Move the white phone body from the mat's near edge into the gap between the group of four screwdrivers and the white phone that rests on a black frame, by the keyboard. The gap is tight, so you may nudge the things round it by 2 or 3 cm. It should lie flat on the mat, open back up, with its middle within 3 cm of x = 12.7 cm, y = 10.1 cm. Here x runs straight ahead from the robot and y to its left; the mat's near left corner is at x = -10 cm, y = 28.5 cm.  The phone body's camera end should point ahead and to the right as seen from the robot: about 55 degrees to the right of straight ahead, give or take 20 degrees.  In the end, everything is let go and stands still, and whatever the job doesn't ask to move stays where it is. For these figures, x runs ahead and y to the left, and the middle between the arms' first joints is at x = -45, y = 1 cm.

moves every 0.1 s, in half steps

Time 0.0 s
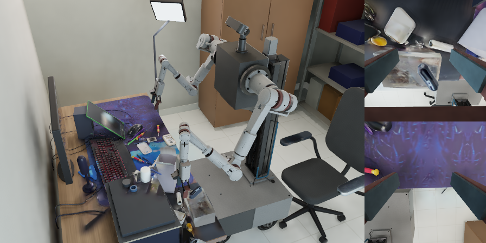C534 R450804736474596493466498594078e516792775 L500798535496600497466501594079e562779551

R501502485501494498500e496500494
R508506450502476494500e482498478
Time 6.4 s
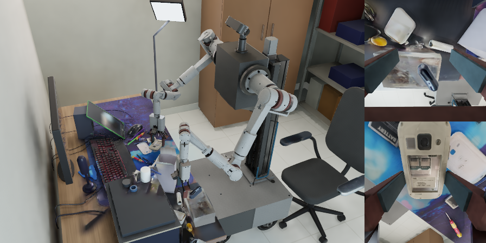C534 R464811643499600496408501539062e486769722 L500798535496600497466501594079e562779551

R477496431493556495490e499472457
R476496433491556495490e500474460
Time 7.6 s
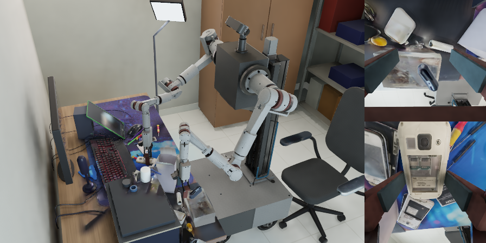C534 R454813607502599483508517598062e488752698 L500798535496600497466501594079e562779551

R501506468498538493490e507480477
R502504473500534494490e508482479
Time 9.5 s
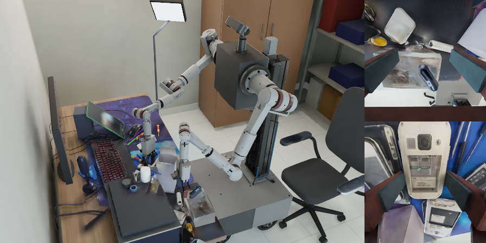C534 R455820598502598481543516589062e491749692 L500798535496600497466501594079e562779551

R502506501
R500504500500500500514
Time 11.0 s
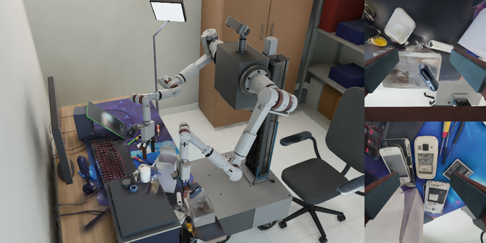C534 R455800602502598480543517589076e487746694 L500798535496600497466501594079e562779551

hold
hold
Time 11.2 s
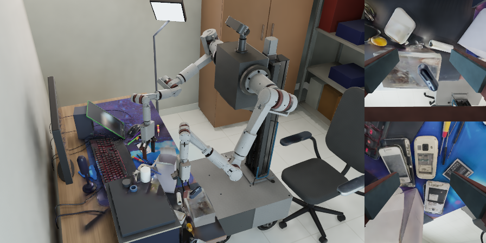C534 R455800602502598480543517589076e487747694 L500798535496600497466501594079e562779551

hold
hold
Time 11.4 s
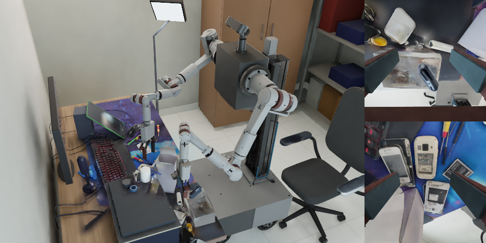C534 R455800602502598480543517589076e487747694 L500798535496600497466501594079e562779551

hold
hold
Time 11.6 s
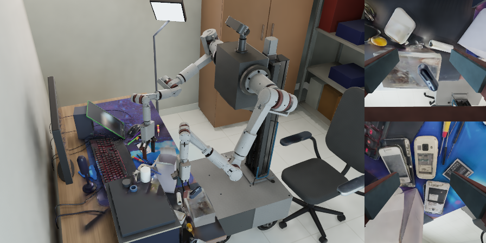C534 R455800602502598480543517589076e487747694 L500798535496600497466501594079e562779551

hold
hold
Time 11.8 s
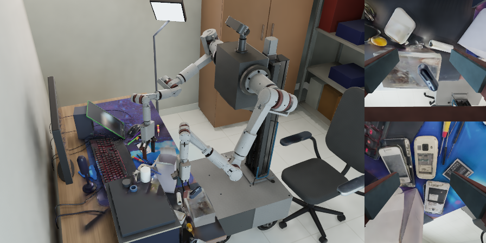C534 R455800602502598480543517589076e487747694 L500798535496600497466501594079e562779551

hold
hold
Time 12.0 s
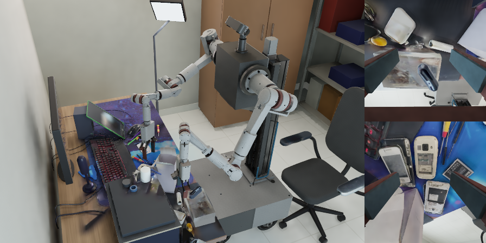C534 R455800602502598480543517589076e487747694 L500798535496600497466501594079e562779551

hold
hold
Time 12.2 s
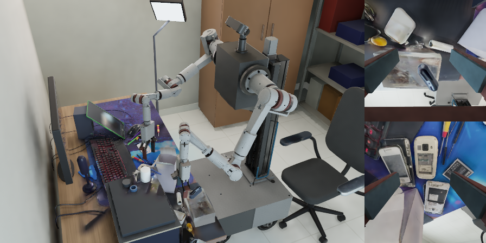C534 R455800602502598480543517589076e487747694 L500798535496600497466501594079e562779551

done
